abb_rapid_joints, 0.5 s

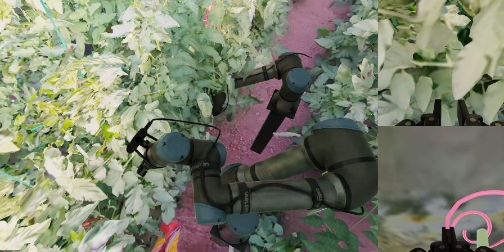R joints -63 -206 -39 -7 116 -259, 636 -77 38, 3 49 -87, -94 -28 -19, 1. L joints -58 -55 -124 -68 75 30, 398 394 939, 47 -2 -88, -2 -100 2, 22. Camera 113 588 1715, 24 -44 -86, -88 -48 0
T_ROB_R: MoveAbsJ [-63.2,-206.5,-39.3,-7.4,116.1,-258.8], vmax, fine, tool0;
T_ROB_R: g_MoveTo 1.3;
T_ROB_L: MoveAbsJ [-57.7,-54.9,-124.4,-67.5,75.4,30.0], vmax, fine, tool0;
T_ROB_L: g_MoveTo 21.9;

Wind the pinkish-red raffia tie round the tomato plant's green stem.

T_ROB_R: MoveAbsJ [-63.3,-208.7,-33.3,-14.3,119.4,-289.2], vmax, fine, tool0;
T_ROB_R: g_MoveTo 0.0;
T_ROB_L: g_MoveTo 21.8;
